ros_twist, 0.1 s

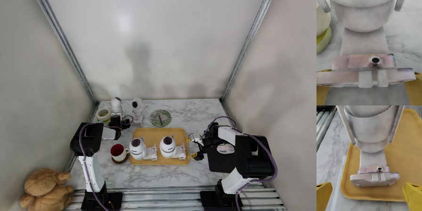R 238 -174 95, -3 84 -55, 100 2 -1, 93. L 496 304 29, 81 14 -57, 18 -98 2, 92. Camera -116 -2 841, 69 1 -72, -1 -100 -2

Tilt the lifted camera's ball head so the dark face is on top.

right_twist: {linear: {x: 0.000, y: 0.000, z: 0.000}, angular: {x: 0.00, y: 0.00, z: 0.00}}
right_gripper: {position: 0.093}
left_twist: {linear: {x: 0.001, y: -0.006, z: 0.006}, angular: {x: 0.00, y: 0.00, z: 0.00}}
left_gripper: {position: 0.093}
